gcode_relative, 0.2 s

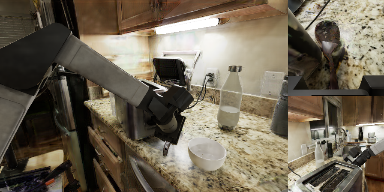R 511 -59 16, 65 36 -67, 38 -92 -12, 32. Camera 171 -364 341, 58 76 -30, 79 -61 -3

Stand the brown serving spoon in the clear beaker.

G91 G1 X0.0 Y0.2 Z-0.6 A0.0 B0.0 C0.0 S32.4
